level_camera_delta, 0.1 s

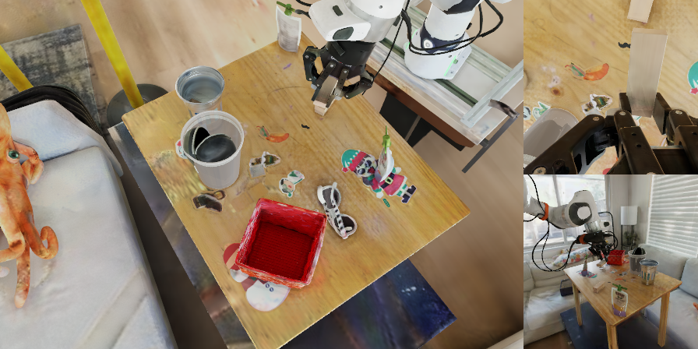R 115 639 496, -24 97 -9, 90 19 -39, 27. Camera 775, -1 89 46, 100 1 0

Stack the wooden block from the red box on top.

R512503536500513501473
